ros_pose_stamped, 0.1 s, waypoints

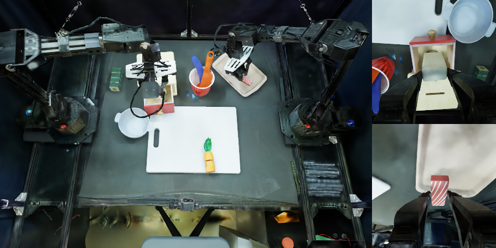R 187 -225 61, -24 -29 -93, 80 -60 -2, 24. L 64 116 199, -8 -1 -100, -12 99 0, 37. Camera -316 14 894, 33 0 -94, 1 -100 1
right_pose: {position: {x: 0.1871, y: -0.2247, z: 0.0612}, orientation: {x: 0.878, y: 0.438, z: -0.177, w: 0.078}}
right_gripper: {position: 0.0243}
left_pose: {position: {x: 0.0642, y: 0.1158, z: 0.1992}, orientation: {x: 0.060, y: -0.997, z: 0.005, w: 0.041}}
left_gripper: {position: 0.0373}

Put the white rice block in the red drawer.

right_pose: {position: {x: 0.2062, y: -0.2202, z: 0.0446}, orientation: {x: 0.878, y: 0.439, z: -0.172, w: 0.078}}
right_gripper: {position: 0.0000}
left_pose: {position: {x: 0.0667, y: 0.1161, z: 0.1770}, orientation: {x: 0.061, y: -0.997, z: 0.000, w: 0.038}}
left_gripper: {position: 0.0000}
